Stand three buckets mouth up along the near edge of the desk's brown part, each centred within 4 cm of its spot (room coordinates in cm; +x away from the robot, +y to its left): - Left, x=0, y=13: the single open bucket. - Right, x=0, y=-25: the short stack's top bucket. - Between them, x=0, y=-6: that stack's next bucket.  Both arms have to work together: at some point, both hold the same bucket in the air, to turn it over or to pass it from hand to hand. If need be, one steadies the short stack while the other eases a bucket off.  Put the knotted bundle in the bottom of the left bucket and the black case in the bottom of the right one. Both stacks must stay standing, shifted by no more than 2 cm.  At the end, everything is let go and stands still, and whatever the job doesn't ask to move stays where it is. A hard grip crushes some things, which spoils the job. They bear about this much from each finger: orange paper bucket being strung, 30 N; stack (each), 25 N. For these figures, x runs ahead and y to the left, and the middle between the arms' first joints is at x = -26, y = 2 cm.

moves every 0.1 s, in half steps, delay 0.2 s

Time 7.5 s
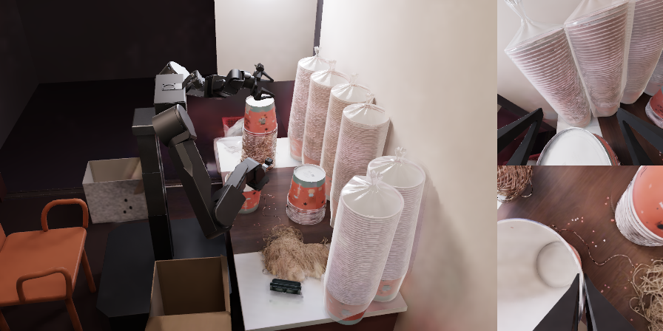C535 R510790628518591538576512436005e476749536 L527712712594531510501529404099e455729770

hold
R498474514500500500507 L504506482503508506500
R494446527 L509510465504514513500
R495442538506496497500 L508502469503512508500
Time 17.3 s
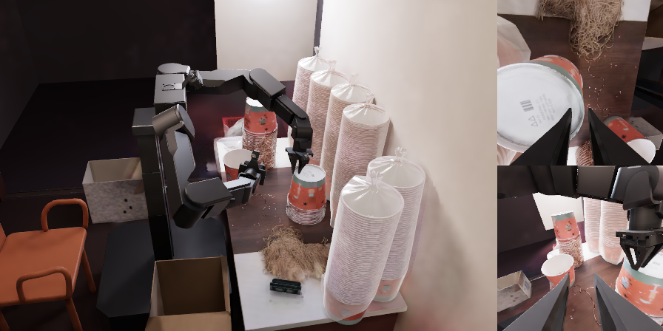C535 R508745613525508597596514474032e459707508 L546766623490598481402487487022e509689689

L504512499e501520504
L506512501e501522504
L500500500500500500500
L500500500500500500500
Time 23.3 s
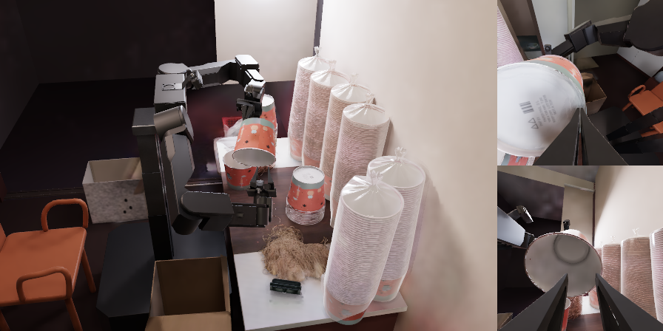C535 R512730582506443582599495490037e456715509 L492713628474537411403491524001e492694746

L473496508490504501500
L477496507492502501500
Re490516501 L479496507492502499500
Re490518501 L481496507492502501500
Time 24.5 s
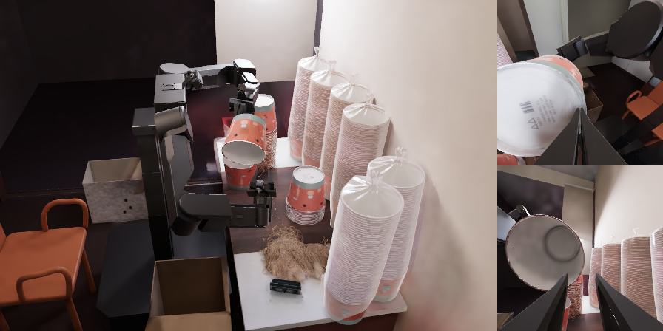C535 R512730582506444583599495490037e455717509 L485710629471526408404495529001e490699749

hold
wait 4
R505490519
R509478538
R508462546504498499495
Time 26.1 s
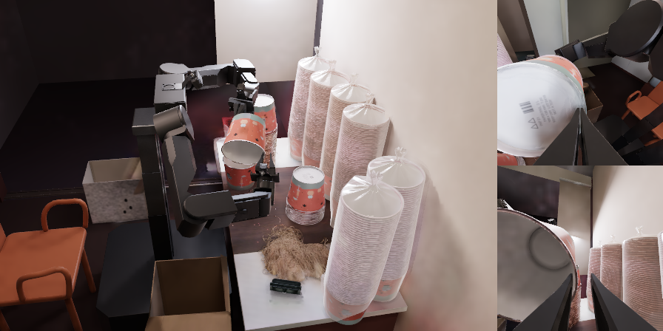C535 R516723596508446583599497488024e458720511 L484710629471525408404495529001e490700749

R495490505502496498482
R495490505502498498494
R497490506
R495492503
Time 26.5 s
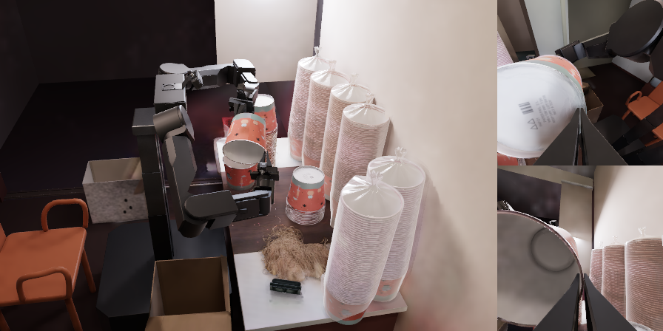C535 R515722597507445583599497489005e459721511 L485710629472525408404495528001e490700750

R495494503
R495494503500498500507
R496494501
R496496501
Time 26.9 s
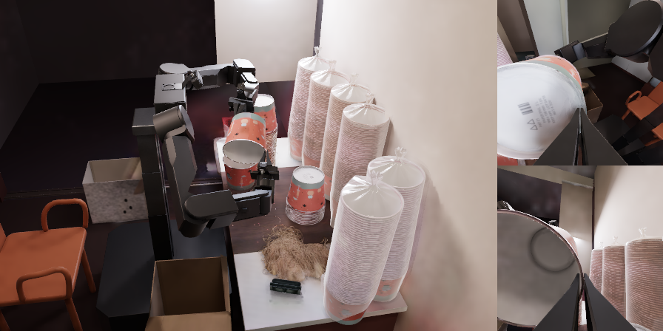C535 R515722597507445583599496490005e459720511 L484710629471525408404495529001e490700750

R498498502
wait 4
L502500500500498500514
L502500500500498500511
L502502500500500500506
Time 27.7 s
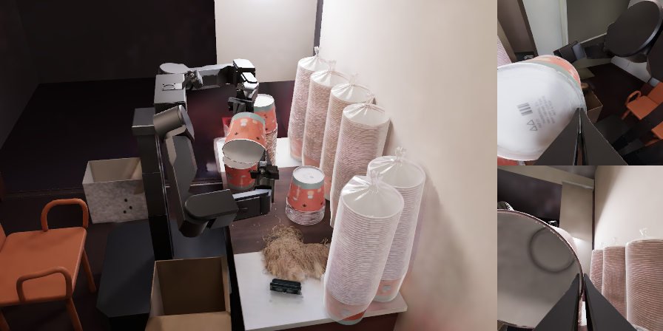C535 R515722598506444583599496490005e459720511 L484710629471525408404495529003e490700750

hold
hold
R503502496
R503502496 L507496519
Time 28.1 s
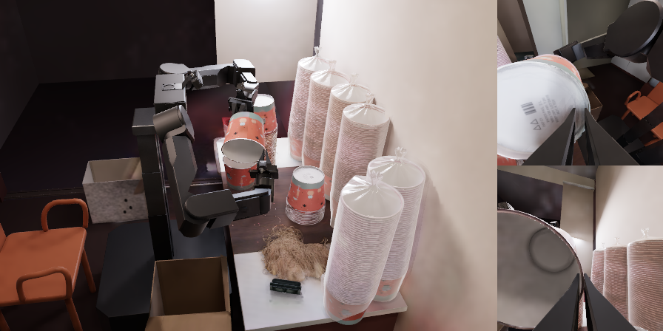C535 R514721598506444583599496491006e459720511 L484710629471525408404495529011e489699751

R503502496 L515492540
R505516495484502502500 L539500536510492501505
R505532491467502505500 L560506520518488499505
R508534485461504507500 L560510502523492497500
R510534483461504507500 L559512494523492497500
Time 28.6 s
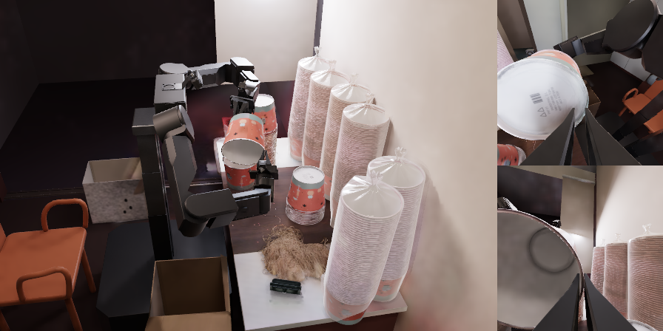C535 R514723598506451587600497491006e459718511 L487711635471529409404493528014e487698753

R508536485463502507500 L555516485523494497500
R510536483463504507500 L551514485524494499500
R512536484463506507500 L555514485524494499500
R513536482463504507500 L556514488523494497500e523476463
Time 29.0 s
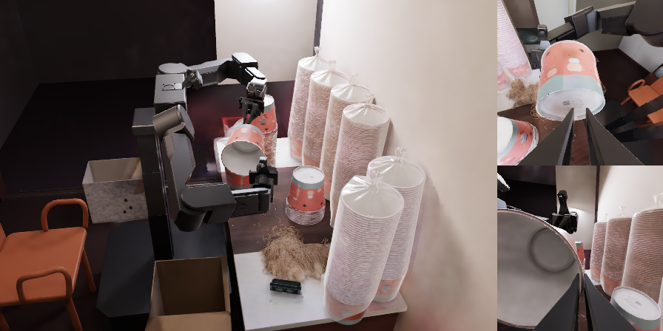C535 R514731597508479597600499492005e457709508 L497716635476545414403490521015e489692750

R508536483463504507500 L557516486522494499500e524480461
R512534484463506507500 L553514485522492499500
R508534483461504507500 L555512485525492497505
R508532485463502505500 L553510485524494499505
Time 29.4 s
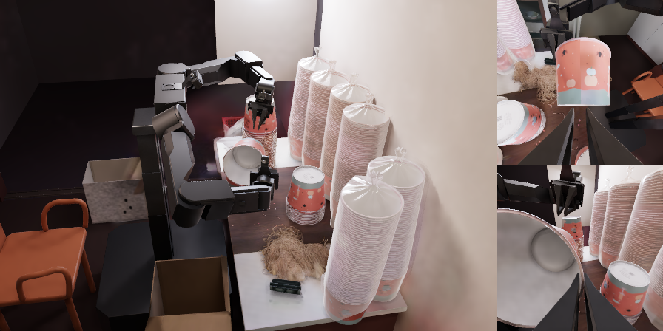C535 R516740594511512599599502489005e456703507 L508722634481562424402486513015e494687743

R504532488465502507500 L557514486523494497500
R503532490465502507500 L557514486523494497500
R501530490465500505500 L556514488525492497500
R503528490465500505500 L555512485525492497500
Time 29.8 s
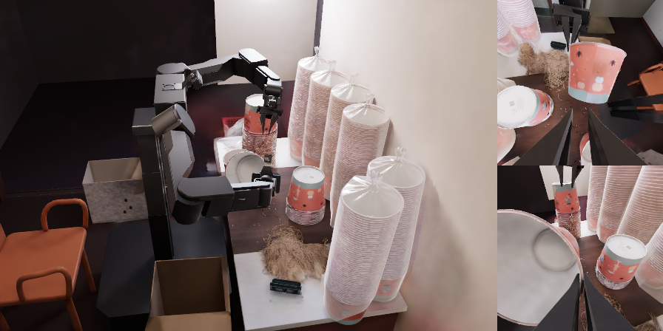C535 R517747591511537592599504486005e456700507 L516726633484573433401485507019e497683736

R503530492465500507500 L555512485524494499500
R503530496465500507500 L555512485522494499500e520488442
R502532500467500507500 L559512484523492497500e520490442
R499532506469498506500 L555514483523492497500
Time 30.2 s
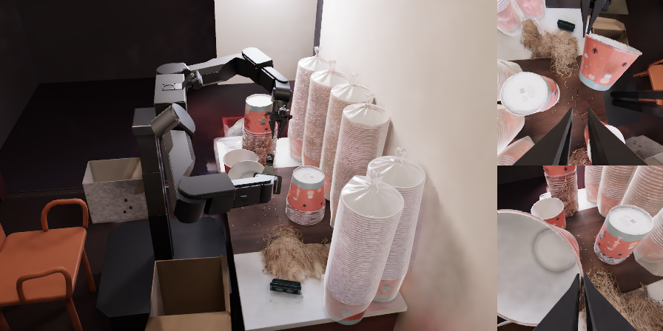C535 R518754587510563577599504484005e458699507 L526731632486584447401484500019e501680727

R499532504467498507500 L553520483527492498505
R499530504467498507500 L551518485527492498505
R501530506467498505500 L549518483525492497500
R499532506467498507500 L545522484523492497500
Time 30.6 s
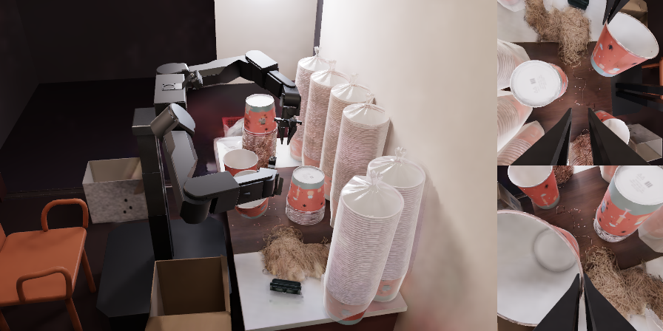C535 R518761584507583555598505481005e461701509 L535737631489592463401485493022e505679716

R499532508469498508500 L539528481514496498500
R501532508469498508500 L533534480508498499500
R501540508473498506500e535538521 L527544484506498499500
R501546510479498505500e533536521 L517554482e506520454
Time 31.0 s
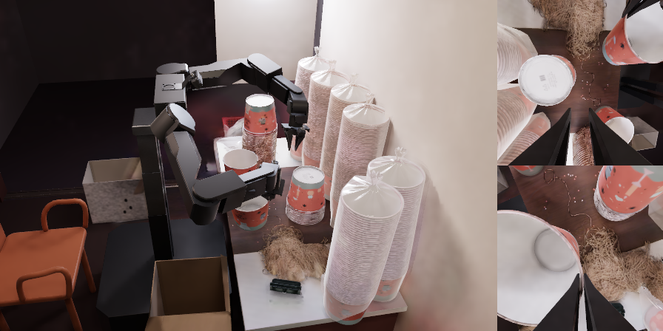C535 R518768581501596527597505478005e468706512 L544743628491597476402488487023e507680703

R499556508489498505500 L509548481504500501500e504516456
R495562503 L506538485506500501500
R494560497 L504530482
R495542495 L504518488
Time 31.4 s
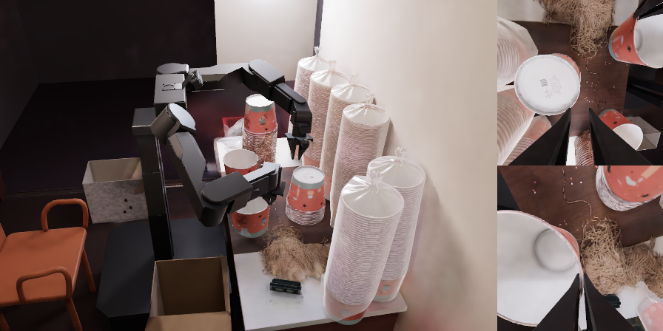C535 R519776583501598518598502480005e473711514 L546753626491597479402488486023e508683697

R496536497 L504512488502502498500
R500536502 L504512488
R496540501 L500516484
R496534501 L498514488502502502500
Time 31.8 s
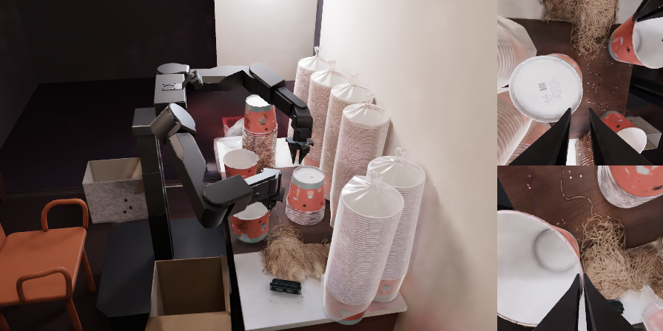C535 R519780582501598518598503479005e473712515 L547756626491598480402488486023e508686695

R496532497 L501510490
R496532499 L502508488
R494532499 L500510488
R494532501 L500512488502502498500
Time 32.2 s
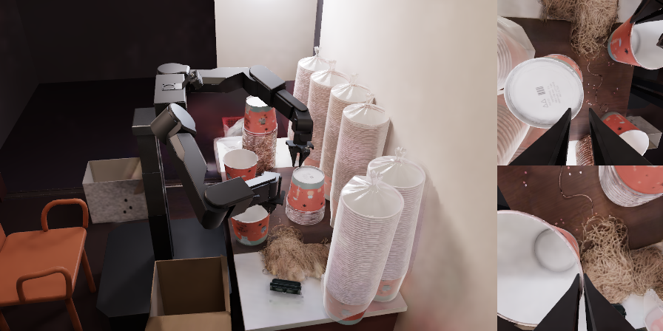C535 R520784583501598518598503479005e474714516 L547759625490598480402487486023e509687693

R496526499 L500506488
R494520499 L498500488
R496516499 L499498490
R496516499 L499498492
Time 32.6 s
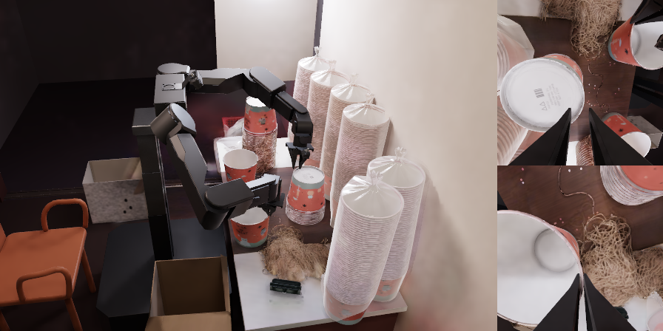C535 R519786583501598518598503479005e474715516 L547761625490598482402488486023e509688692

R496516499 L499498490
R496516499 L499498490
R494514501 L499498492
R496510501
R498504500
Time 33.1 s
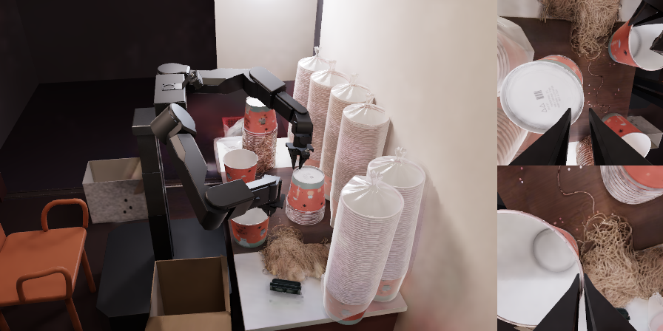C535 R519788583500598518598504479005e474716516 L547761624491598482402488487023e509688691

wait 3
L498518498
L497536495
L494544499
L492540499
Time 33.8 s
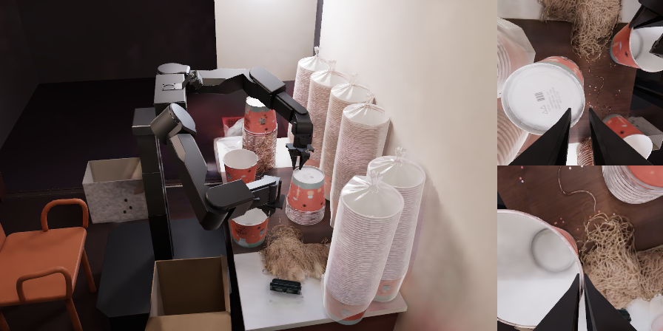C535 R519788583499598518598504479005e474716516 L547762623492598481401489487023e509689691

L498524502500498502495
L500514502500498502495
L500510502
L498508500e501516504
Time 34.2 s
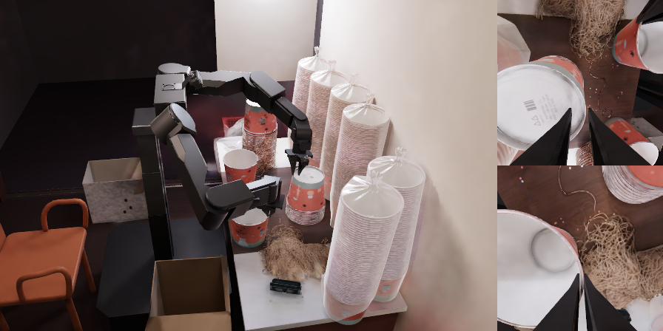C535 R519788583499598518598504479005e474716516 L546768623491598481402488486020e509692690

R500502500500500500520 L496506497500502500495e499514504
R500502500500500500520 L495504493497500504495
R500498500500500500512 L498502500500500502493
R504494501 L498500498498498500494
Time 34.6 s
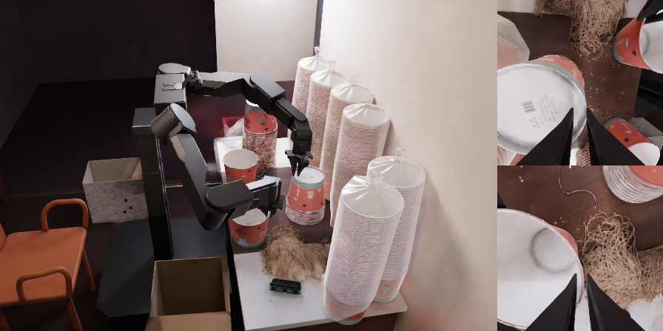C535 R518789582499598518598505479023e474716517 L547769623491598482402488487014e509694690

R504494501 L496500497500500500495
R504494501 L496502501
R504494501
R502496500
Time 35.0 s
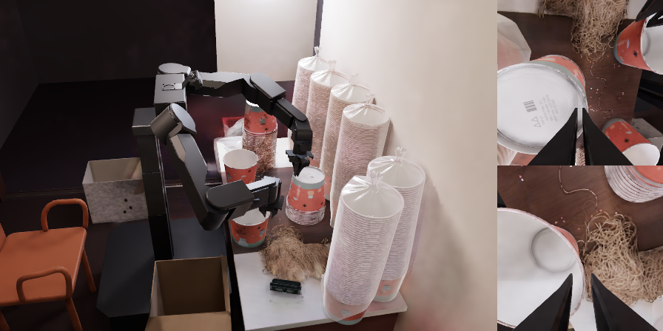C535 R518789582498598518598505479024e474717517 L547769623491598482402488486005e509694690

hold
hold
L500500500500500500495
L500500500500500500495
hold
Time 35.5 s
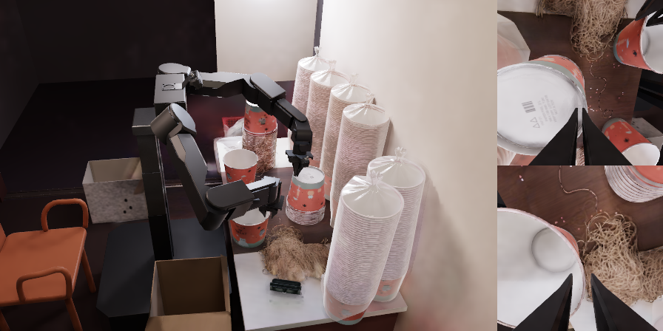C535 R518789582498598518598505479024e474717517 L547769623491598482402488486003e509694690

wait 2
R501470496 L500492500500500500506
R501440490 L502484500
R506418487 L502476498
R509438491501500492500 L502480498
